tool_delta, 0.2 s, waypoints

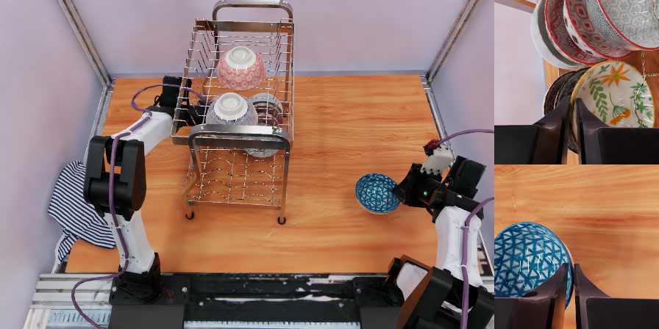R 372 855 424, -21 66 72, 96 28 2, 5. L -85 819 657, 82 46 33, -14 73 -67, 7. Camera 962, -2 86 51, 100 3 0

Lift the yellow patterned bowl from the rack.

R469510525504501504495 L508496492520500527493
